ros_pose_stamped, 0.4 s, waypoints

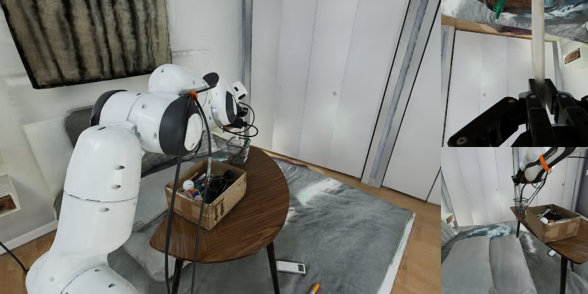R 830 192 222, 76 14 -64, -18 98 0, 14. Camera -52 -343 590, 72 53 -45, 57 -82 -5
pose: {position: {x: 0.8302, y: 0.1923, z: 0.2225}, orientation: {x: -0.079, y: 0.902, z: 0.040, w: 0.422}}
gripper: {position: 0.0139}

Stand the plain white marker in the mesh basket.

pose: {position: {x: 0.8248, y: 0.1900, z: 0.1647}, orientation: {x: -0.079, y: 0.899, z: 0.043, w: 0.429}}
gripper: {position: 0.0000}
